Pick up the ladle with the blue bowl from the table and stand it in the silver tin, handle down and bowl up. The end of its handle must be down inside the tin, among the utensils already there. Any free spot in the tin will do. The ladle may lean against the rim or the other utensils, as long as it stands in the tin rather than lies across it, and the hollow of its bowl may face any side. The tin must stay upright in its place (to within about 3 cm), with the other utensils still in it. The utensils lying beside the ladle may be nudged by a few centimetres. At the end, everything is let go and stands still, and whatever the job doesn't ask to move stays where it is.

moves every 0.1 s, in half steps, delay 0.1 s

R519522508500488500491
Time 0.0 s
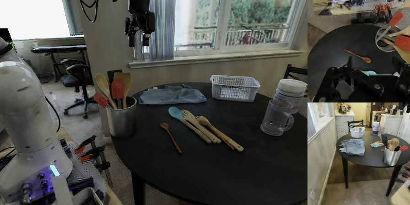C526 R484525409494597478435513575087e396454348

R538544515500476503491
R552560519500470503493
R563572521500464503490
R567576522500462503490
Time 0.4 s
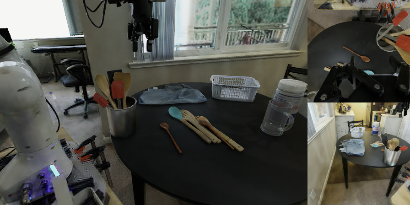C526 R489532411495597478427512568076e400454350

R565570522500462503492
R565570522500460503491
R565568522500460503490
R562566522500460503493
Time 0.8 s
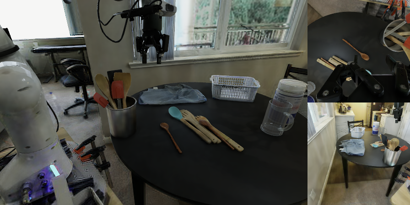C526 R497543414497597477416510553058e407453356

R563568523500460503490
R566570524500460503490
R564566525498460501493
R566566524498460501491
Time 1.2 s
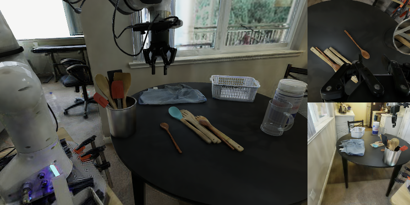C526 R505554417499597477407508536049e415454361

R568568527498460501490
R568564527500462503490
R568566527500460503488
R571568527500460503490
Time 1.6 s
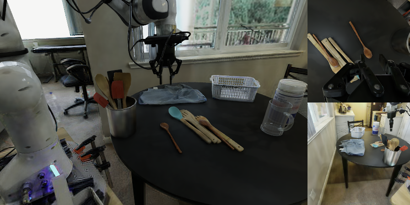C526 R512565420501597477402506518036e422456367

R570566526500460500493
R570568526500460500500
R570572526498460501500
R569568524498462501500
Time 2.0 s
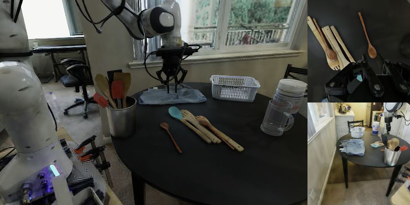C526 R519577423504597478400504499029e430459373

R570572523500462503500
R570576520501460502500
R568574520501462502500
R565578519501460502500
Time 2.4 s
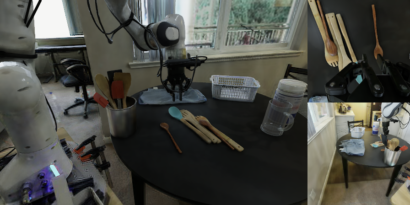C526 R525588425506598479402502481029e438464379

R560580520498460501500
R558576520500462500500
R546554519500472500500
R540546517503480500500
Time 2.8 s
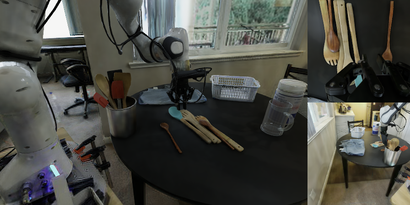C526 R531600427508598480407500464029e444469383

R533538515502484499500
R531534513502486499500
R527532511502488499500
R526528513502490499500
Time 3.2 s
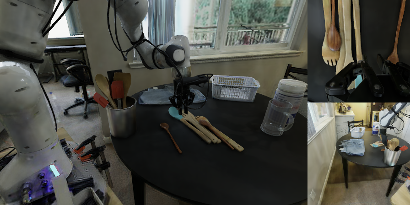C526 R532606427508598480409499459029e448473386

R524524511502492499500
R524520511503492497500
R524518511503492497500
R523516509503492497500
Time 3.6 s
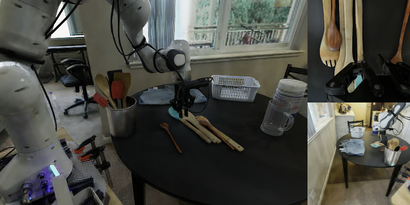C526 R533610428508598480410499457029e450475387

R523516509502492499500
R523510509502494499500
R522506511
R520500509
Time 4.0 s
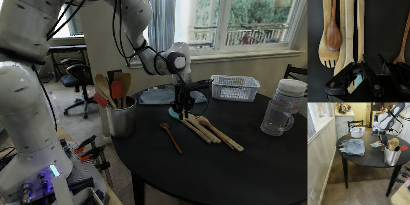C526 R534612428508598480410499456029e451476388

R519498508
R519498508
R519498508
R515498506
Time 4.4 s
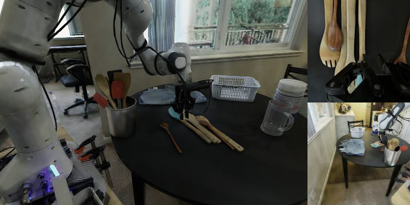C526 R535612428509598481411499455029e452476388

R511500504
R504502502
hold
hold
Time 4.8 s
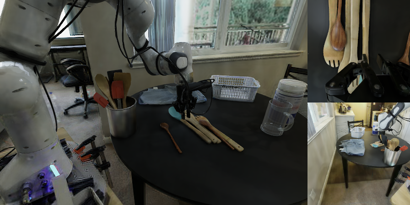C526 R536612429509598481411500454029e453477387

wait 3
R502504499
R503510500
R503514500
R506518501
R507520499
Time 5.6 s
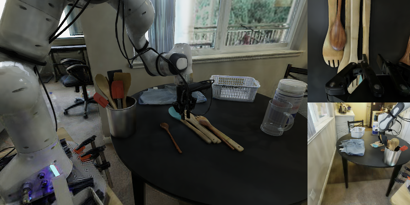C526 R536614429509598481411500454029e453478388

R507518499
R507518499
R507518499
R507518499
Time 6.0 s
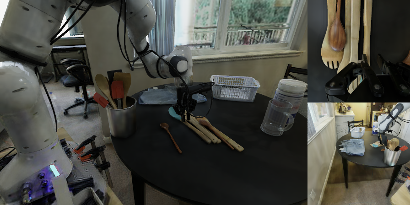C526 R537616429509598481411500454029e455479389

R507512499
R506508498
R504504499
R504500499
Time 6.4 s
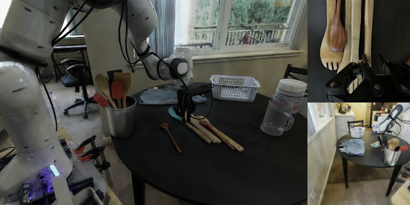C526 R537618429509598482412500453029e456480389

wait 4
R500506497
R500512497
R500514497
R502516499
R503516500
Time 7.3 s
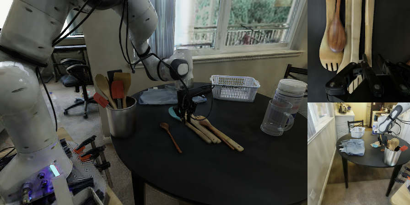C526 R537620429509598481412499453029e456481389

R503516500
R503516500
R503514500
R503514500
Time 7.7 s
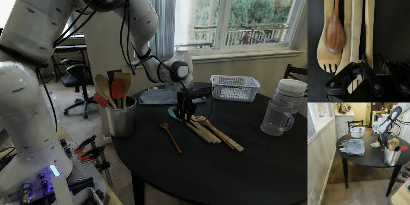C526 R537622429509598481412499453029e457482390

R503514500
R504514499
R503516500
R502516499
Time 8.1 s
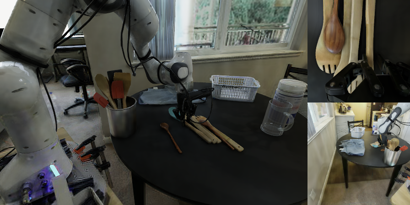C526 R537623429509598481412499453029e457483390

R500500500500500500500
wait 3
R500500500500500500472
R500500500500500500472
R500500500500500500475
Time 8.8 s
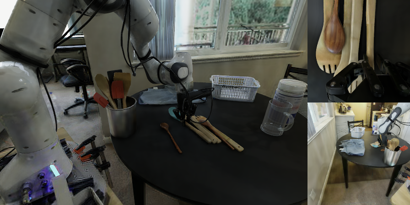C526 R537622429509598482412499453018e457483390

R499500498500500500483
R499500498500500500483
R499500498500500500483
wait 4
R497478500
R494456499
R483420501508500506490
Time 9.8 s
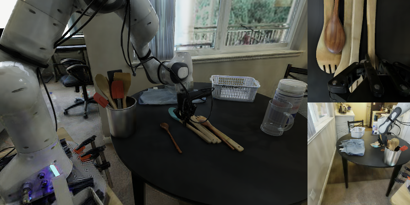C526 R538622429509598482412500453017e457481389

R470388501516498513490
R450364499526496523490
R432354496535494531490
R417354493539494535490
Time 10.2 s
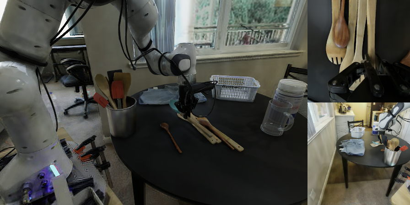C526 R537608431503600492412499452017e454475383

R406360492543492537490
R398368495543492537490
R393372499545490536490
R392376503545490536490
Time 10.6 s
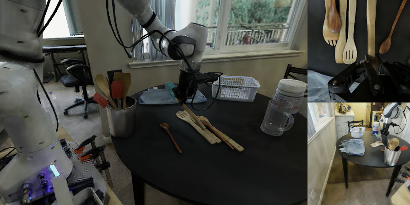C526 R528589430485598514414494450017e446466372

R389378506546490535490
R388380509546492535490
R387380510548492533490
R385382511548492533490
